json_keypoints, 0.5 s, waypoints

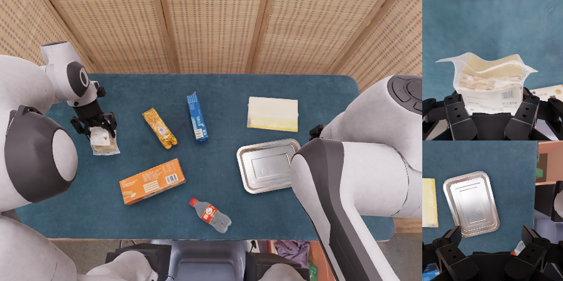R 329 -245 315, 0 -2 -100, -100 -2 0, 85. L 440 412 105, -47 -11 -88, 20 -98 2, 65. Camera 163 -7 873, 36 3 -93, 8 -100 0
{"right": {"points": [329.0, -243.1, 435.1, 381.3, -244.5, 315.0, 276.3, -246.2, 315.2]}, "left": {"points": [496.3, 425.9, 210.3, 448.6, 370.6, 106.0, 431.3, 453.8, 104.4]}}

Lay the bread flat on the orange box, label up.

{"left": {"points": [488.9, 425.3, 223.5, 436.8, 372.5, 120.1, 421.6, 456.2, 120.0]}}
